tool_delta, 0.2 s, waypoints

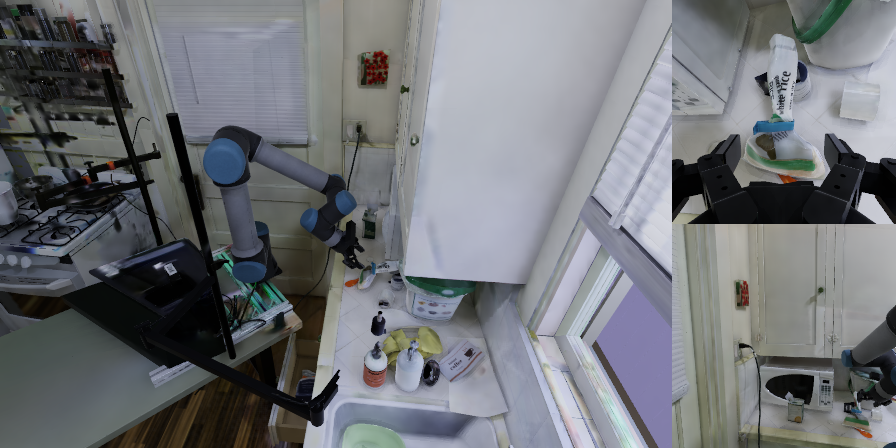R 97 903 1041, 66 74 14, -6 24 -97, 70. Camera 1055, 0 58 81, 100 0 0

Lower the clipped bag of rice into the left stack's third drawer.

R513498534500500501500
